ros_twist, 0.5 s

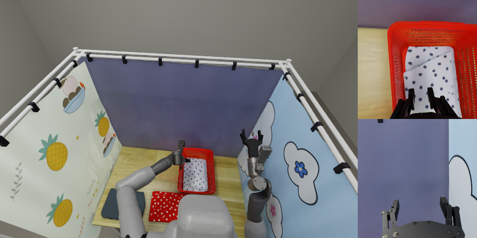R 518 -256 586, 95 0 31, 0 -100 0, 72. L 567 61 147, 45 -24 -86, 0 -96 27, 24. Camera -81 79 1283, 68 5 -73, 9 -100 2

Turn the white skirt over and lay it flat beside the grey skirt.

right_twist: {linear: {x: 0.000, y: 0.000, z: 0.000}, angular: {x: 0.00, y: 0.00, z: 0.00}}
right_gripper: {position: 0.072}
left_twist: {linear: {x: -0.040, y: -0.100, z: -0.005}, angular: {x: 0.00, y: 0.01, z: 0.03}}
left_gripper: {position: 0.025}
